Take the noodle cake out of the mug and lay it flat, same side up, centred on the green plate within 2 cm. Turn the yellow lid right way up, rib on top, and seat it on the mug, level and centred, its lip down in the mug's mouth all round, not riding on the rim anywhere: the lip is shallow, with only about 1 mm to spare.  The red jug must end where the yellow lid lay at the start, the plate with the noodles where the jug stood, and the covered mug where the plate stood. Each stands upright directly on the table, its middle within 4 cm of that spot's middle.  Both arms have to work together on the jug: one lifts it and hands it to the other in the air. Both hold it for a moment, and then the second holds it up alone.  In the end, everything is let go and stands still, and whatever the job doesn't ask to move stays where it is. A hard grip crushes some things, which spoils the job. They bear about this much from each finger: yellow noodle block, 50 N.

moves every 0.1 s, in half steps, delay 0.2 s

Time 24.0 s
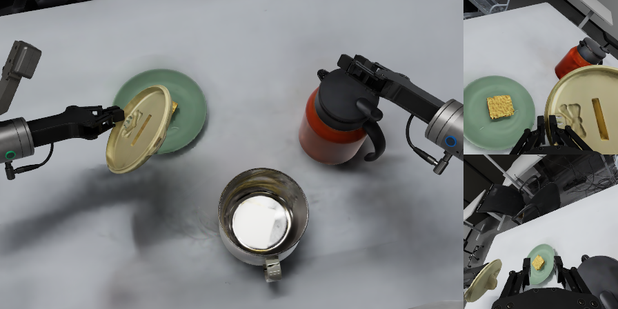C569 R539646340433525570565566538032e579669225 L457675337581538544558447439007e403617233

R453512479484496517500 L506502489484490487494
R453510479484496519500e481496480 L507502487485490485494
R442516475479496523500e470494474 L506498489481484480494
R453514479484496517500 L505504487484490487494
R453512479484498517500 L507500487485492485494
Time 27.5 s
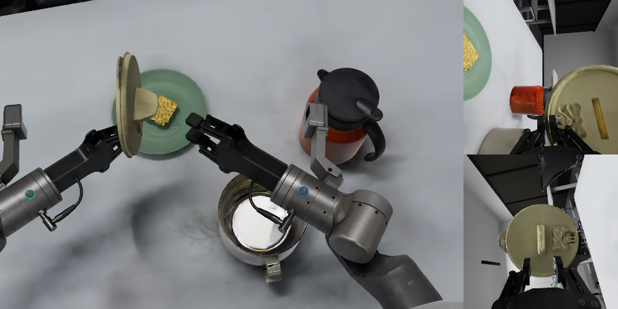C569 R485653320416501554492599487032e585668217 L464671328573519566517402510007e400622215

hold
hold
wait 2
R476500518
R455500532498502500500
R458496529e493508556
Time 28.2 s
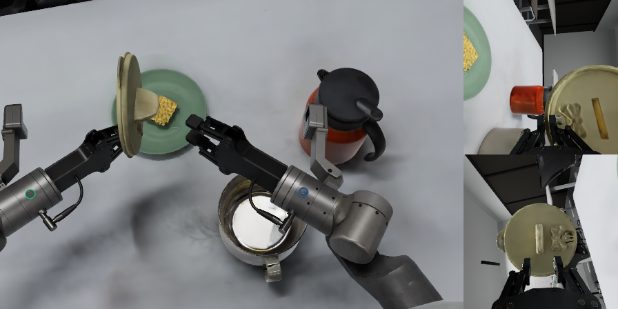C569 R484654321416501554493599486032e584668219 L464671328573519566517402510007e400622215

R465496522e511506559
R468500520501498496500
R470496519
R477494514e507500540
R482498511e517498540
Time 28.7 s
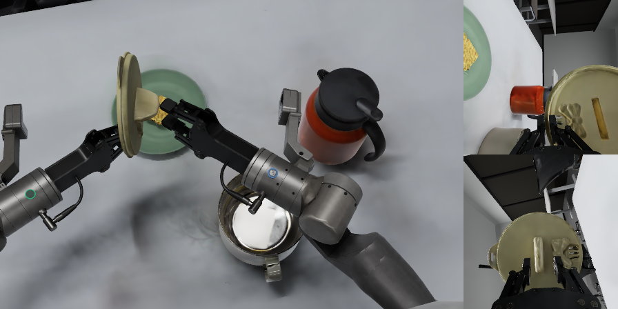C569 R475654327416503555494599485032e582669230 L464671328573519566517402510007e400622215

R484498509
R486498508
R488498508
R488498508e513496529
R488496508e518496534
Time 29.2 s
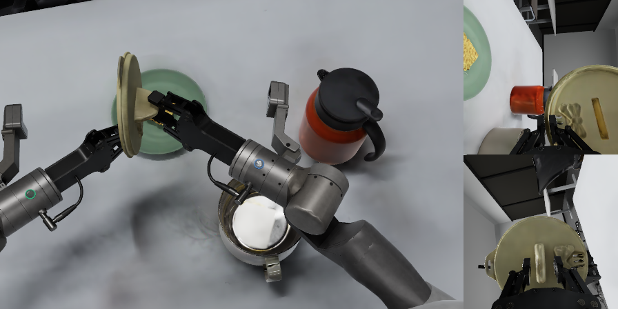C569 R471654329416503554494599484032e582669236 L464671328573519566517402510007e400622215

R489498506
R493498503502500500468
R498498502500502502468
R498498502500502502482
R498500500500500500489e505498507
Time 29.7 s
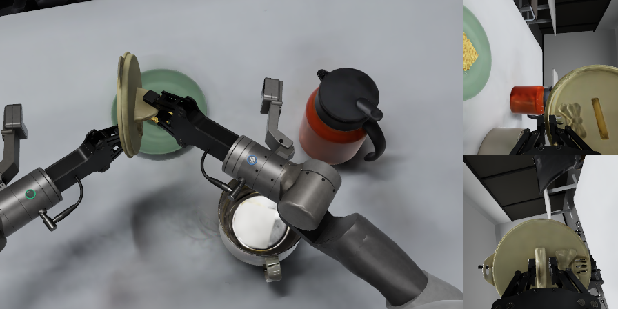C569 R470654330417503555493599485012e583669240 L464671328573519566517402510007e400622215

R498500500500500500489e507498507
R498500500502500500489
hold
hold
hold
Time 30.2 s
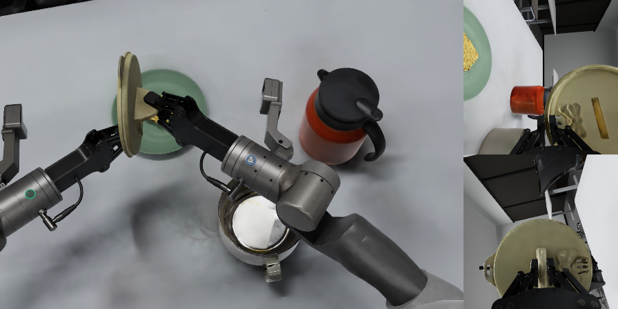C569 R470654330417502555493599485012e584669241 L464671328573519566517402510007e400622215

hold
L500500498500500498520
L500500498500500498520
L500502500500500500515
hold
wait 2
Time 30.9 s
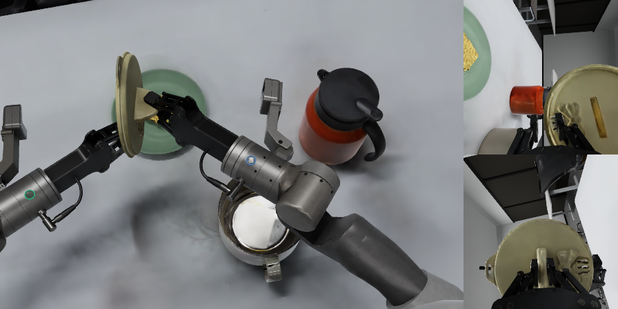C569 R470654331417502556493599485012e585668241 L463671328573518566516402509025e399622214

hold
R529502495505494495490 L483504484
R558506493510490492490 L461508468
R552506504507496493490 L462512476
R528504501509494494490 L494518468498496502500
R520502494514488490490 L520520449
R525504497516488489490 L531526435496498499500
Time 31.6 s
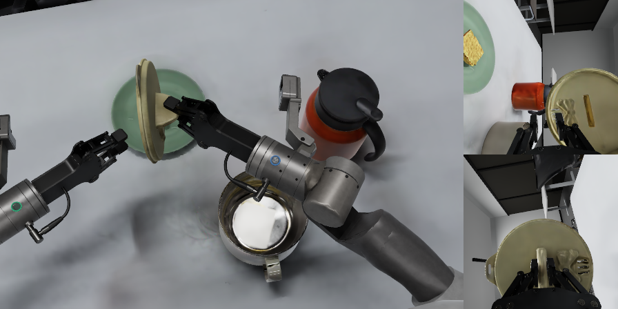C569 R477655328413503549498600490012e593667242 L460672322573517566516402509025e399620210

R518500501512492492490 L519518457e500496467
R518502501512492492490 L521518455e500498469
R521504498516490491490 L522518447500496500500
R525506499519488487490 L531524437
R516502501512492492490 L521520455
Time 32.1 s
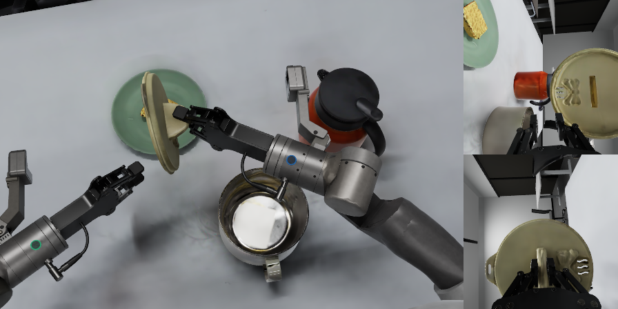C569 R481657326408505539507600503012e600664246 L468676309572517567515402510025e398618203

R518500501512492492490 L521518455
R519504496516488489490 L524518448500496500500
R523504498518488489490 L531524437
R516502501512492492490 L521520455
R516504499512492492490 L519520455
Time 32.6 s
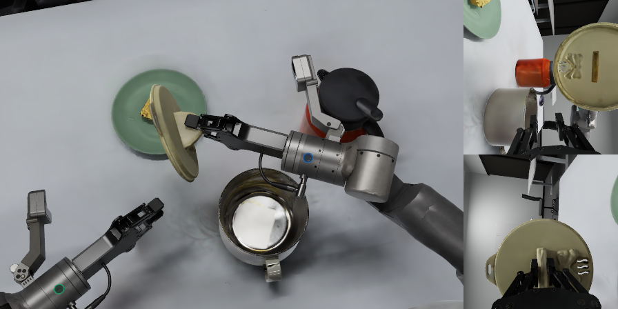C569 R485658323405509530515597517012e607661250 L475681296571517568514401510025e398615199

R519504496514488490490 L525520446498496500500
R521506496516488489490 L531524437
R516502501512492492490 L521518455
R515502499512492492490 L519518455
R517504495516488489490 L525520446
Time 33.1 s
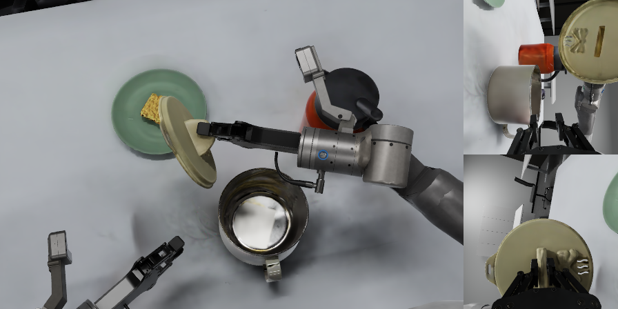C569 R489660321403514521520594529012e612657253 L482685284571517569513401511025e398615196

R522506494516486489490 L531526437496498499500
R516502499512492492490 L521518455
R519504498516488489490 L508510481
R525506488523480484490 L498504498
R532508492526478483490e520474522 L496504499
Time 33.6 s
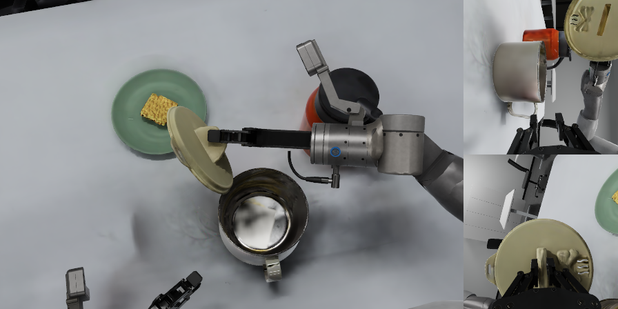C569 R493662318403521511524587543012e617652257 L488688273570517569512401512025e398615195

R532508490528478483490 L496504499
R532508492528478483490 L496504501
R531508488526478481490 L496502501
R531506490526478481490 L496502499
R529506487528476483490
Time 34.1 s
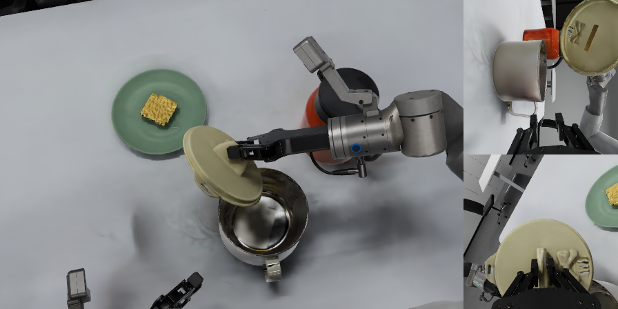C569 R501666314407537497525570567012e622645263 L488688273570517569512401512025e398616195

R529506487528476483490
R529506487528476483490
R529506487528478483490
R529506487526478483490
R529506487526476483490
